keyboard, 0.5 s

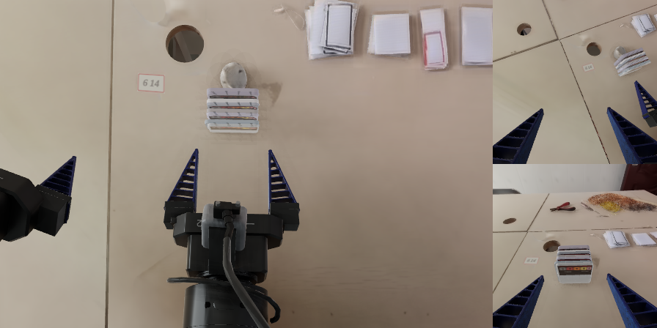R -12 634 44, 1 34 94, 100 0 -1, 87. L -214 528 47, 20 81 55, 94 1 -35, 87. Camera 721, 1 100 6, 100 -1 0

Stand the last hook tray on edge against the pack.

R> r17 s1
